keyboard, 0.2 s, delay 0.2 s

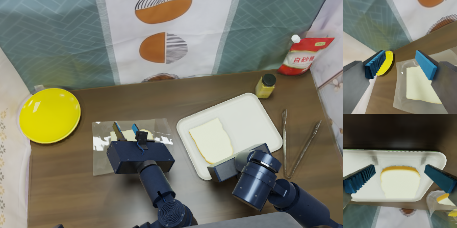R 172 936 226, -11 97 23, -91 0 -42, 92. L -132 819 299, -44 39 81, 80 58 15, 55. Camera 971, 0 92 39, 100 0 0

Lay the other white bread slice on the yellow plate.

L> d14 f1 s7 i1 e6 j12
